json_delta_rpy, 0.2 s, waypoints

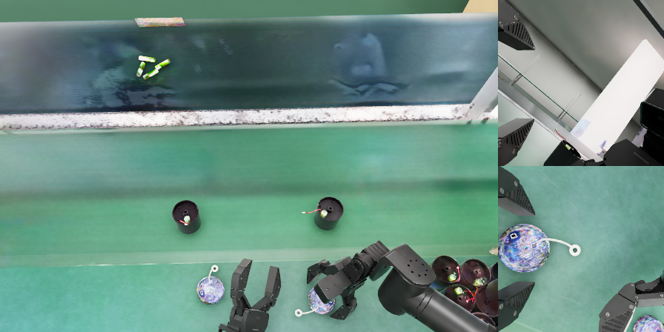R 301 -174 15, -17 30 -94, 86 51 0, 96. L 372 -16 153, 94 -26 24, 2 -66 -75, 98. Camera 59 23 1210, 48 -1 -88, -3 -100 0

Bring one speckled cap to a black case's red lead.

{"right": {"position": {"x": 0.0, "y": -1.1, "z": -1.9}, "rotation": {"roll": 0.1, "pitch": 0.0, "yaw": 0.0}, "grip": 0.81}, "left": {"rotation": {"roll": -0.1, "pitch": 0.0, "yaw": 0.0}}}
